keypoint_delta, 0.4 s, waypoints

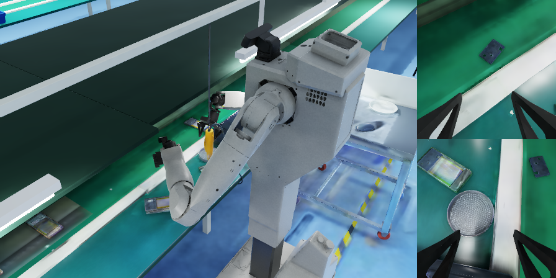R -6 1233 1820, -28 82 -50, -86 2 51, 87. L -219 1240 1614, -22 78 59, 94 0 35, 81. Camera 1316, 0 56 83, 100 0 0

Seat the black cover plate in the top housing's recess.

R500494502502501499495499505 L453509568554506464560504543
